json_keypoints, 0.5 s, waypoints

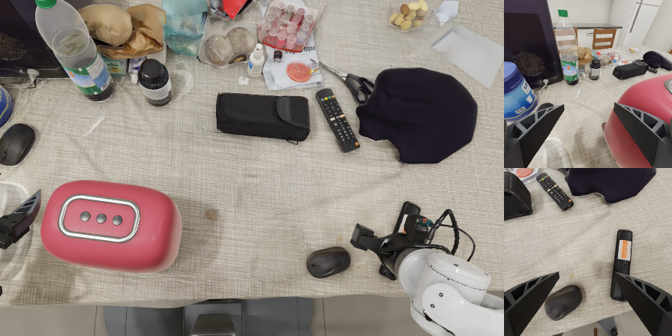R 225 -338 100, 42 -6 -91, -30 -95 -7, 89. L 313 331 207, 75 -39 -53, -44 -90 5, 90. Camera 154 0 847, 29 -10 -95, -3 -99 10
{"right": {"points": [174.9, -330.3, 208.9, 241.6, -286.3, 104.2, 208.9, -389.6, 96.4]}, "left": {"points": [223.2, 378.2, 271.4, 288.8, 281.6, 209.9, 337.1, 380.1, 204.8]}}

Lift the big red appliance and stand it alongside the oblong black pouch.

{"right": {"points": [152.8, -263.1, 181.1, 209.9, -176.6, 99.5, 235.1, -281.6, 79.6]}, "left": {"points": [205.6, 430.4, 220.0, 229.3, 313.7, 163.1, 312.7, 384.9, 157.7]}}
